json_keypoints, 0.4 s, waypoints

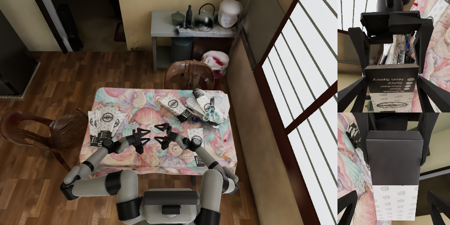R 451 71 215, 32 94 -10, 38 -3 92, 89. L 421 113 232, 38 -90 -22, -37 7 -93, 61. Camera -117 24 1318, 54 -3 -84, -1 -100 2
{"right": {"points": [412.2, -42.3, 226.6, 430.1, 72.5, 164.2, 471.8, 68.8, 265.3]}, "left": {"points": [374.8, 220.8, 258.9, 405.7, 116.3, 194.6, 435.5, 110.2, 269.4]}}

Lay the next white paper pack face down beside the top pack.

{"right": {"points": [417.1, -34.0, 225.0, 435.4, 79.8, 160.9, 477.3, 77.3, 262.3]}, "left": {"points": [374.0, 213.2, 253.2, 408.0, 106.6, 198.5, 433.4, 104.0, 260.4]}}
